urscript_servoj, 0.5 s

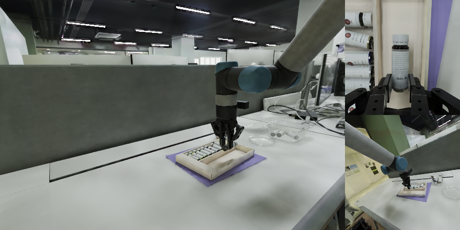R joints -195 -67 116 -140 -93 70, 540 -18 81, 0 -5 -100, -100 -9 0, 22. Camera 126 509 346, 81 -55 -22, -57 -82 -3
servoj([-3.4015, -1.1678, 2.0247, -2.4441, -1.6187, 1.2197])
rq_move(190)

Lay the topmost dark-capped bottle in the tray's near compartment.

servoj([-3.3935, -1.1712, 2.0359, -2.4478, -1.6219, 1.2468])
rq_move(255)
